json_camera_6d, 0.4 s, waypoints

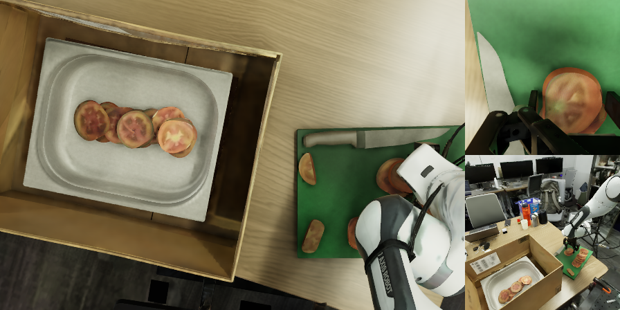R 332 41 1223, -3 -12 99, 0 99 12, 69. Camera 1256, -6 12 -99
{"arm": {"position": [0.332, 0.041, 1.223], "rotation": [1.000, -0.002, 0.031, -0.002, 0.992, 0.125], "gripper": 0.069}}

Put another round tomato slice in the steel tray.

{"arm": {"position": [0.331, 0.042, 1.215], "rotation": [0.999, -0.003, 0.034, -0.001, 0.992, 0.123], "gripper": 0.063}}
